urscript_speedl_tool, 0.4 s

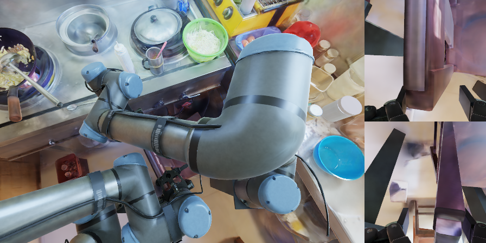R -200 689 186, 23 89 -39, 87 -1 49, 65. L -31 689 -57, -22 97 11, 85 13 52, 65. Camera 765, 2 95 32, 100 -2 0

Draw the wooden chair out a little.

speedl(in_tool([-0.003, -0.008, -0.001, -0.01, 0.00, -0.02]), a=5) # right
rq_move(68) # right
speedl(in_tool([-0.003, 0.002, -0.002, -0.01, 0.03, -0.03]), a=5) # left
rq_move(68) # left
